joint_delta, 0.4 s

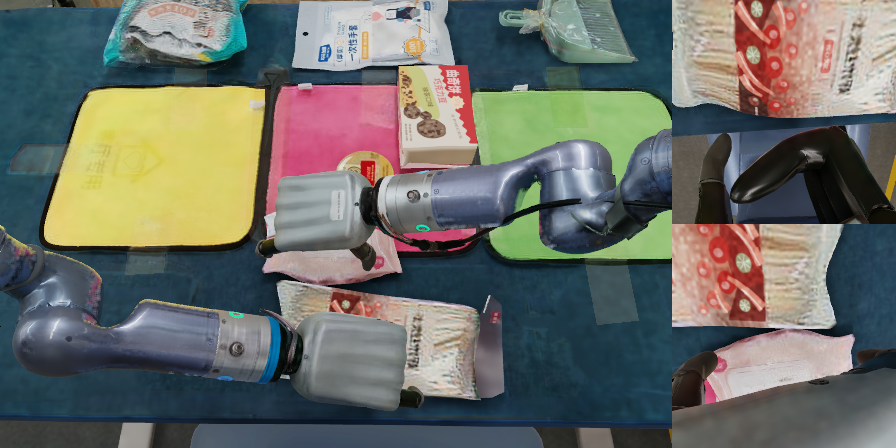R joints 70 -87 16 -81 -122 22 -1, 352 45 67, 3 2 -100, 14 99 3, 104, tips 4 67 145, 4 161 145, -14 84 91, -31 83 84, -45 82 69. L joints -63 -83 5 -108 93 36 50, 200 1 58, -5 -1 -100, -7 -100 1, 96, tips 11 68 140, 21 153 144, 32 81 98, 42 80 77, 56 83 63. Camera 8 -1 695, 52 4 -85, 2 -100 -3

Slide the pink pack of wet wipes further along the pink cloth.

R510478487527493509502500 L494488502508510498507506t500500500i500500500
